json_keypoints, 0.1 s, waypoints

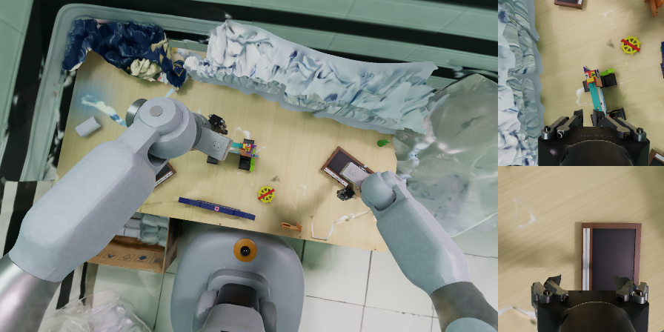R 524 -324 61, 7 -4 -100, 88 -47 8, 83. L 585 108 299, 16 -19 -97, -94 28 -21, 17. Camera 473 15 987, 6 2 -100, 15 -99 -1
{"right": {"points": [515.7, -318.4, 180.9, 478.8, -299.2, 57.1, 569.4, -348.2, 65.7]}, "left": {"points": [566.4, 130.7, 414.9, 567.7, 113.0, 294.7, 602.6, 102.7, 302.4]}}

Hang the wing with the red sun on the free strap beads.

{"right": {"points": [516.2, -318.6, 181.4, 481.2, -300.2, 57.7, 568.2, -347.9, 66.0]}, "left": {"points": [566.3, 130.5, 414.8, 567.7, 112.9, 294.7, 602.0, 102.6, 302.2]}}
